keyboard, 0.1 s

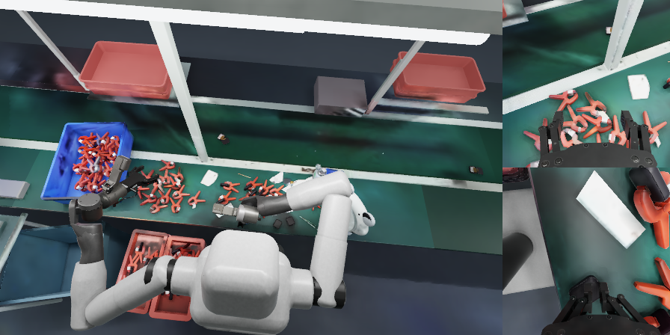R -28 1108 229, -13 98 16, 19 -14 97, 10. L -406 912 376, 39 58 72, 88 -1 -47, 72. Camera 1130, 2 92 40, 100 -2 0

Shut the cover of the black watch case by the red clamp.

R> r1 s1
